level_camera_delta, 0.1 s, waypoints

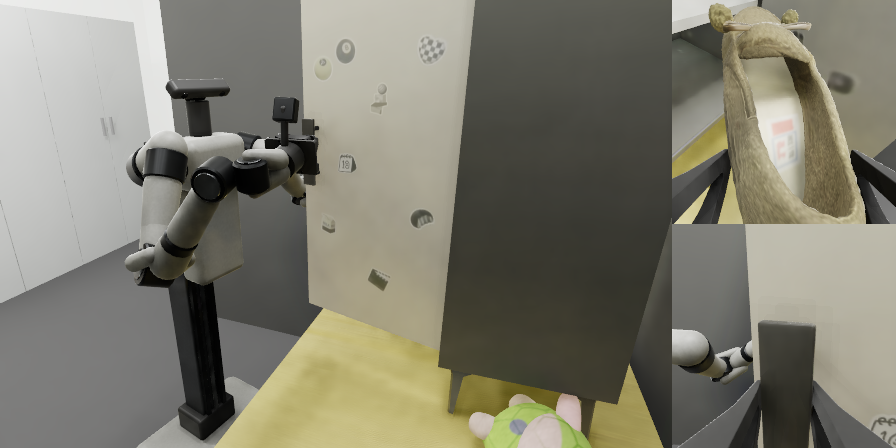R -57 137 864, 31 -15 94, 95 1 -32, 30. L 147 316 1089, 3 31 -95, -96 -25 -11, 77. Base. Camera 678, 0 34 94, 100 0 0

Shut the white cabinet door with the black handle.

R501498499500501500470 L505498478500491501460 B500500500
